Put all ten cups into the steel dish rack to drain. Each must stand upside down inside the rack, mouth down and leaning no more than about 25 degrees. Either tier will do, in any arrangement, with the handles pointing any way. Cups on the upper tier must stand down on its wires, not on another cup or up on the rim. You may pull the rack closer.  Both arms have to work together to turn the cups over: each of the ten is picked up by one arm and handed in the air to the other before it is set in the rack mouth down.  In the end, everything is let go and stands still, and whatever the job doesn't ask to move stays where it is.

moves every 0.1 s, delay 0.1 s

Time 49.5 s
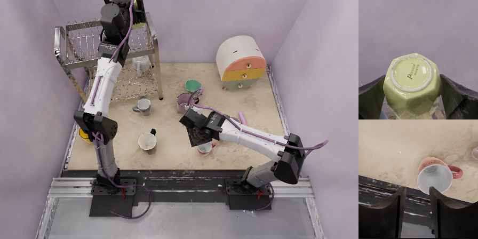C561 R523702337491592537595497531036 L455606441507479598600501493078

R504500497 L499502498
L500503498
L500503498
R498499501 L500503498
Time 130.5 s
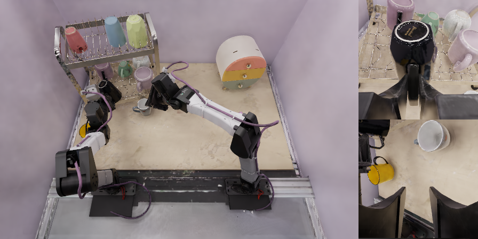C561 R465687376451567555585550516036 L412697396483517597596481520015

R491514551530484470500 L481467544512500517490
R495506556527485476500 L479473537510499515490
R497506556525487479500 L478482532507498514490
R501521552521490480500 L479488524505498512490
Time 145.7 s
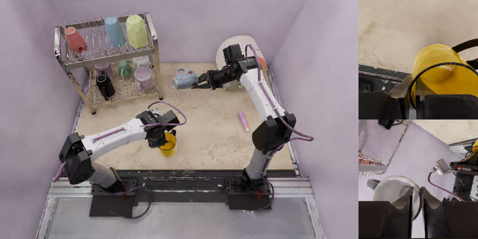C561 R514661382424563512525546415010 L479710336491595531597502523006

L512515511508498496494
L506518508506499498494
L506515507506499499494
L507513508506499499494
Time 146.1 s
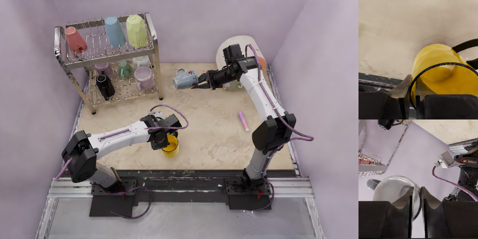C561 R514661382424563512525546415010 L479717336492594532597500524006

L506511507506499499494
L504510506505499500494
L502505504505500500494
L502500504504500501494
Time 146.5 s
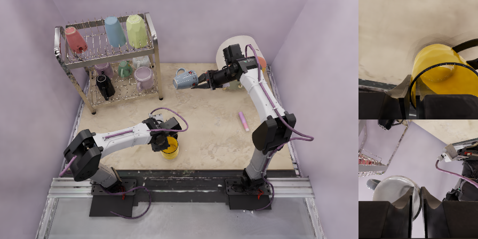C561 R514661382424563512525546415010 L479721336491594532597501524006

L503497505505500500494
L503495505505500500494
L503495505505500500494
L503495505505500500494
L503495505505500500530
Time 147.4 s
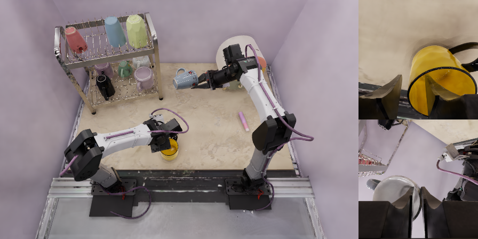C561 R514661382424563512525546415010 L479721337491593535597500525035

L498480496499500501500
L495473493
L492468490498500503500
L489459488497500504500
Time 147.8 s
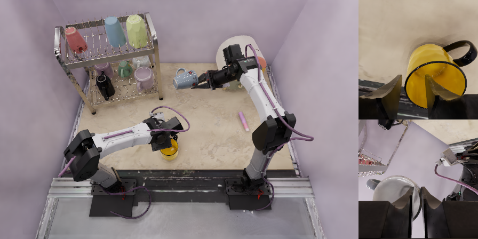C561 R514661382424563512525546415010 L481715337492593536597499525035

L487452486496500506500
L489441491499499503500
L491434495502499500500
L495443504509497493500
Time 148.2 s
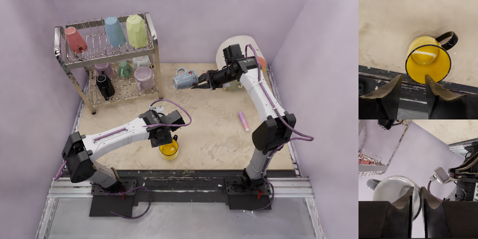C561 R514661382424563512525546415010 L482698337493592538597497525035

L499454511516495487500
L499468516524493480500
L502474521530491474500
L505476527534489470500
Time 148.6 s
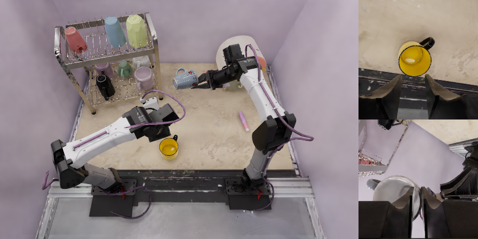C561 R514661382424563512525546415010 L482686340506582557593475527035

L510471534537487467500
R499499501 L518463541538486465500
R499498503501501500490 L521457545538485465500
R491496505502502501490 L519451544537484464540
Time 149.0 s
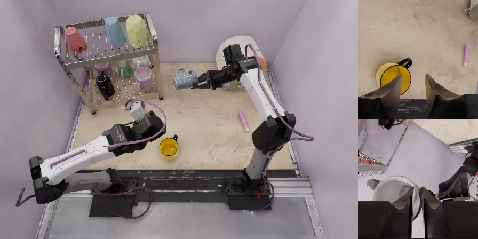C561 R514661382423563512525547415010 L483680349518554582577440522035

R483496507502503501490 L514447542537483463540
R465499504500501500490 L504460528531485469540
R450503500499499499490 L495472517526486476515
R459505501 L494480508517491484510
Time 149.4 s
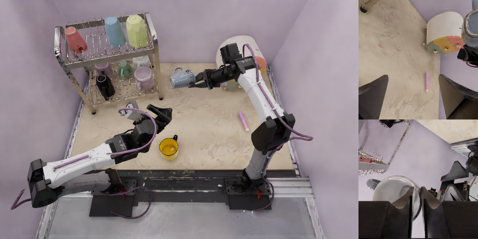C561 R507659381423562511526547416010 L485672358515522596554417511087

R476509505 L496484504511495491500
R494508510500504499490 L499487503506498495500
R502505514501506499490 L501494501503500499500
R502505512501505499490
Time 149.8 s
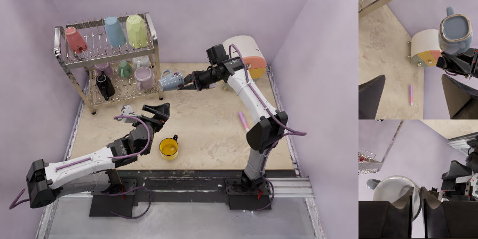C561 R500660379423563508528546415010 L483668359511512599545411506088

R502505510501504499490 L503503500501502502500
R501506508501503499490 L503503500501502502500
R501505505 L502504499500502502500
R500504503 L502504499
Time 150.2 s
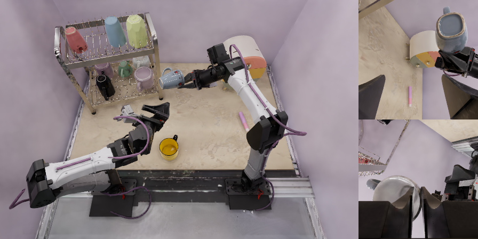C561 R500661382423563512525546415010 L483667359511511599546411505088

L502503499
L502503499
L502502500
L501502500
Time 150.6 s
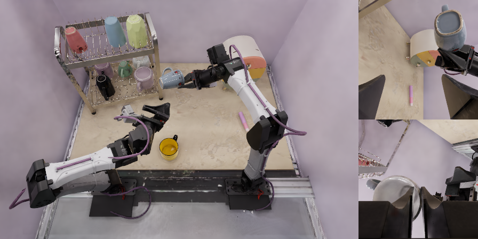C561 R500661382424563512525546415010 L484668359512511599546411504088

hold
hold
hold
hold
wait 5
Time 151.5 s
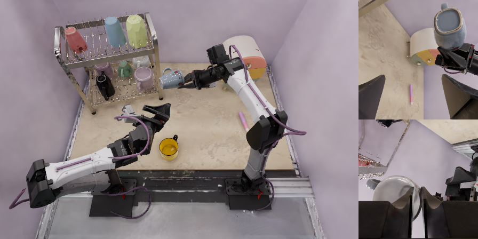C561 R500661382424564512525546415010 L484668359513512599547412504088

R480496502501501501490 L486474498510493485500
R460492505502502502490 L473448496520486469500
R455493504502501501490 L470444499522485466500
R456493499502499501490 L472443502521486468500
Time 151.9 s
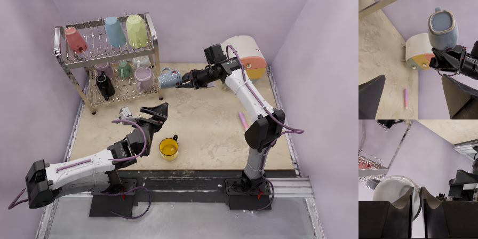C561 R493662383424564512525546415010 L480663358507500600534406497088

R476495498 L478461511514490480500
R491496501501502500490 L484479518508492490500
R499495503 L489490516504495496500
R499494503 L496495509
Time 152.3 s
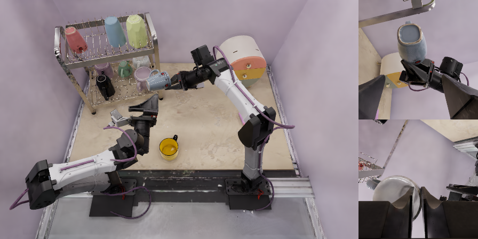C561 R487663381424564509527544414010 L474656363494490599520403491088

R499494502 L502492501502502499500
R499494502 L502491499502502498500
R499494502 L501491500502502498500
R499494501 L501491500502502498500
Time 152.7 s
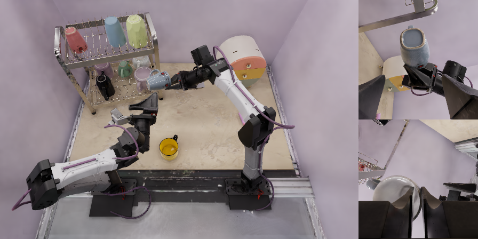C561 R487663382424565510526544414010 L475656363495490599521403491088

R499493500 L500492500502501498500
R499494500 L499492500
R499494499 L499493500
R500494499 L499493500
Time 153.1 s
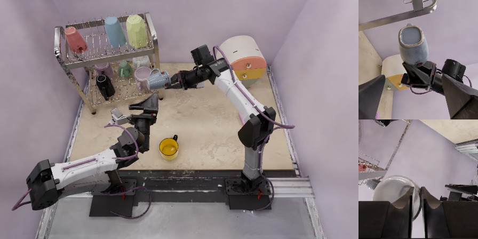C561 R487663382424564511525545414010 L475655363496489599520403490088

R500494499 L499494500
R500495499 L499495500
R500496499 L499497500
R501498499
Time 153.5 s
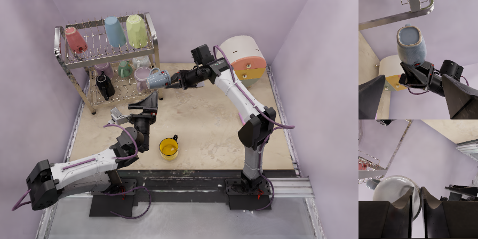C561 R487662383424564512525546415010 L475654363496488599519402489088

R501498499
R501498499
R500498498
R500498498
R500498498
R501498499
R501498499
R501498499
R500499498
R500499498
R501499499
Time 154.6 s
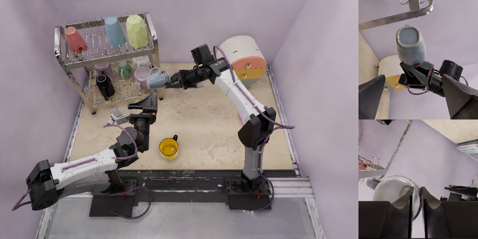C561 R487661383424564512525546415010 L475654363496488599519402489088

hold
hold
R500502500
R499502500
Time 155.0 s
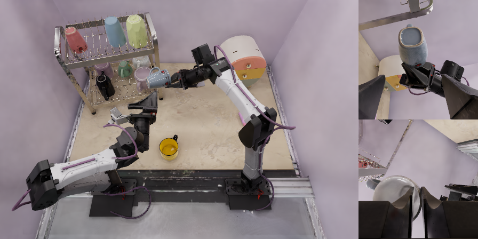C561 R487661382424564512525546415010 L475654363496488599519402489088

R500502500 L502496506501501498500
R500502500 L504492512502501496500
R500502500 L505491528502501495500
R499502500 L508493539501502494500
R500502500 L507495546501503495500
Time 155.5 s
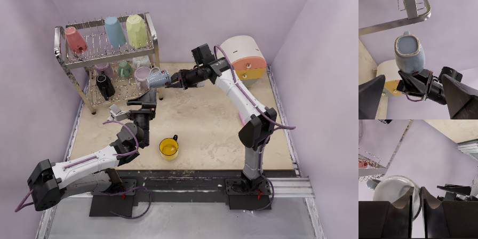C561 R487661382424564512525546415010 L473651370491487599517402489088

R500502500 L508496545501504496500
R500502500 L506500534500504498500
R499502500 L506505526499504499500
R500502500 L507506514499504500500
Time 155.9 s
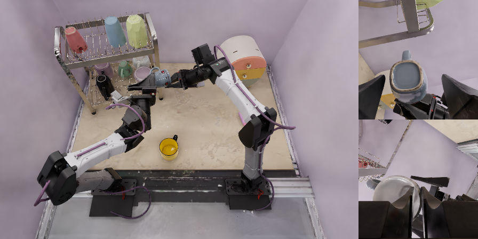C561 R487661382424564512525546415010 L472650383488487598516402489088

R500502500 L507505507499504499500
R500502500 L508504502499504499500
R500502500 L506503501499503499500
R500502500 L505503501499503499500
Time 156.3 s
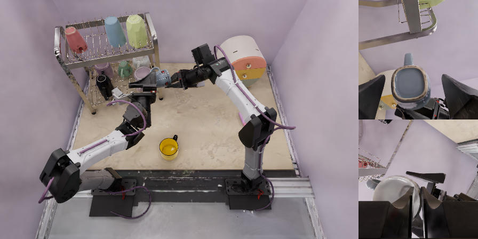C561 R487661382424563512525546415010 L472651385490488599517402490088

R500502500 L505503500499503499500
R500502500 L504503500
L503502500
R500502500 L502501501
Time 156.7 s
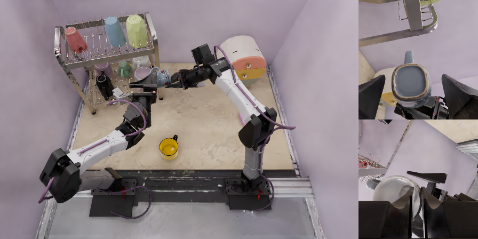C561 R487661382424563512525546415010 L474652385492488599516402490088

R499502500
R499502500
hold
hold
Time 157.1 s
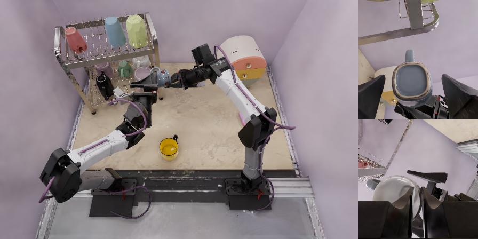C561 R487661382424564512525546415010 L474652385493489599515402490088

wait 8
L499500500501499500460
L499500500501499500460
L499500500501499500460
L499499499501500499460
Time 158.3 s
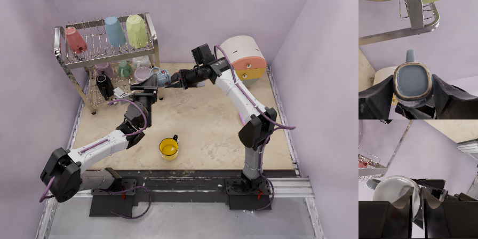C561 R487661382424563513525546415010 L474652385492489599516402490056

L499499499501500499460
L499499499501500499460
R500502499499499500526 L499499499
R500502498499499500526 L499499499
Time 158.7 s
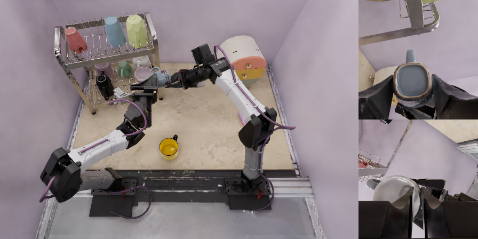C561 R487661382424563512525546415012 L474652385492489599516402490056

R508499498499498499524 L500500499500500500490
R517498499 L500501499500500501490
R533495503500498498500 L494501497498501505490
R548493508 L489501495496502509490
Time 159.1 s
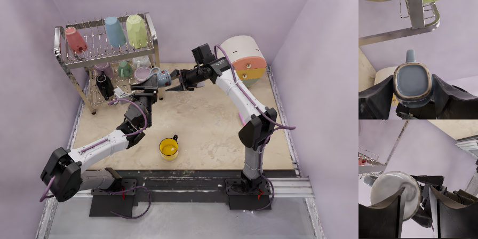C561 R489660381422562509526545415035 L474653386492489599517402491056

R552494512502499497500 L475494492493502520490
R547499511503499496500 L464485488492502529490
R531511498505494491500 L457471487491502537490
R519521489507490486500 L456460489492502541490
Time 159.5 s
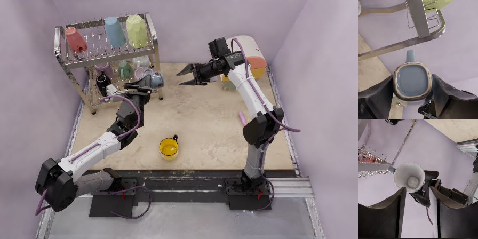C561 R503657387423562513525548416035 L462651384491495599537407498056

R507530478512484479500 L459453491492503543490
R502538473516481474500 L461457492491503546490
R494543464520477469500 L463461494489503547490
R491544460522475466500 L465462494489503547490
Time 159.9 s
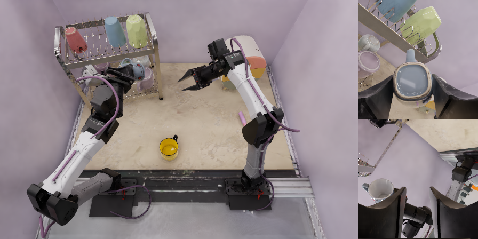C561 R501663380431572509546553429035 L446633383489496599569428505056

R491545458524474465500 L466461498490502546490
R493543458524475464500 L466463502490502545490
R495541458525475464500 L467464507491502542490
R496536460527476465500 L466463511493502539490
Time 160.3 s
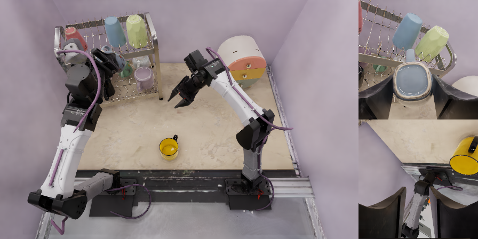C561 R492675365450586509577549459035 L432619385486499599592462512056

R496536461528476465500 L468461520495502534490
R496536463528476465500 L469459528497502530490
R493537466529476467500 L473464544499503522490
R491542469529477468500 L476472555500503515490
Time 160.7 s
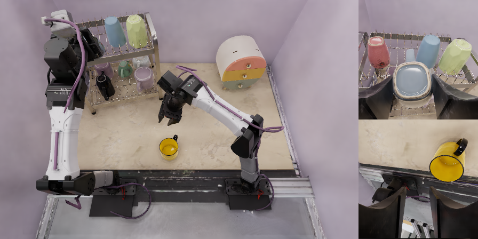C561 R483683347468593518594534495035 L419607396484499599598491516056

R491551475526480470500 L482486561499504509490
R490554480523482474500 L486496561498504506490
R497546493518489480500 L493503551498504504490
R503536502514494486500 L496504540499504504490
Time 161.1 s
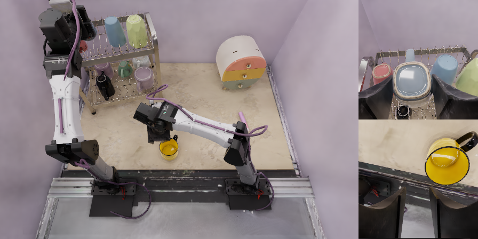C561 R476699332483595528597511522035 L412609419485503599599498515056

R511520511510498490500 L499503526499503503490
R514510513508500491500 L500500518500503502490
R513504513507500493500 L501492506502502501490
R513503512507501493500 L502487499503502501490
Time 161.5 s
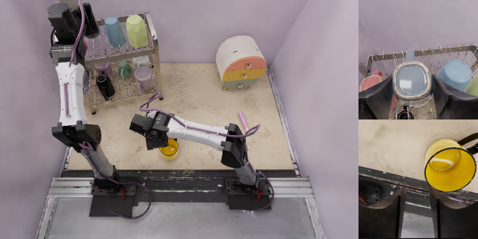C561 R476703332486594530597507524035 L411616428487508599599501513056

R513503512507501493500 L502483494504501501490
R512503512507501493500 L503480493505501501490
R512503511507501493500 L502481493505501501490
R512503511506501493500 L502481493505501500490
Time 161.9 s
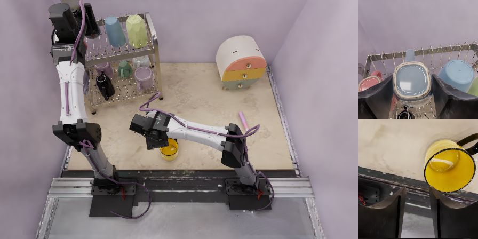C561 R477703332486594531597506524035 L411616429487508599599501513056

R512503510506500494500 L502483494505501500490
R510503507504500494500 L502485494504501500490
R508503505503500495500 L501489495
R505502503501500497500 L501490496
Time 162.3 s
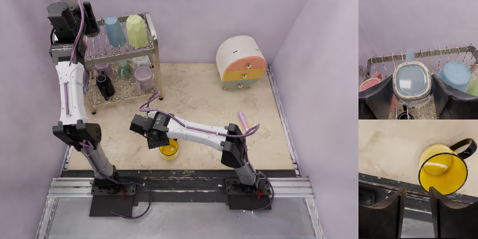C561 R479704334490593535597501524035 L412614428488506599599501512056

R503500501 L500492496
L500496497
L500499498
L500499498
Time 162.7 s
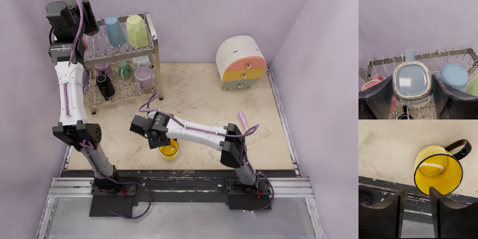C561 R480704335492593536597499524035 L412612427488505599599501512056

L500499498
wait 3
R499499499
R499499499 L500503502
R499498499 L500505503
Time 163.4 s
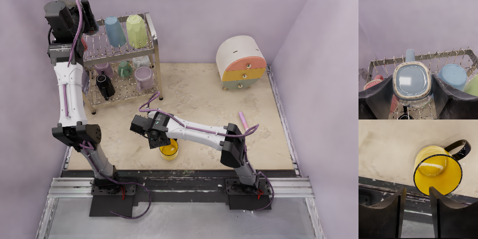C561 R480704335492593536597499524035 L412610426488504599599501512056

R499499499 L500505503
R499499499 L500504503
R498499499 L500502502
hold
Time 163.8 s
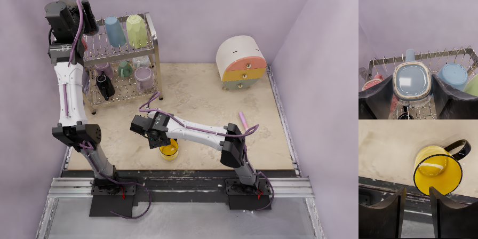C561 R480704335492593536597499524035 L412611427488504599599501512056

hold
R494504501501499503500 L500507501496500500490
R489509502502498505500 L500514501493500499490
R489516502502498505500 L500529501487500499490
